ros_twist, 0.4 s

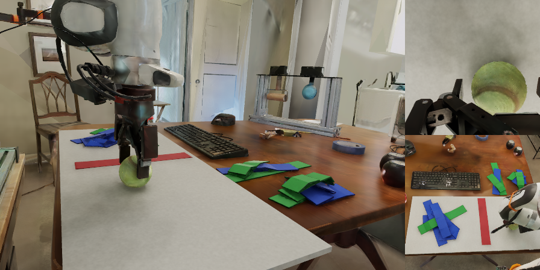R 321 -137 54, -3 1 -100, -16 99 1, 88. Camera 199 -654 249, 46 86 -22, 89 -46 5

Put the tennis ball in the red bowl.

twist: {linear: {x: 0.000, y: 0.000, z: 0.001}, angular: {x: 0.00, y: -0.01, z: 0.00}}
gripper: {position: 0.088}
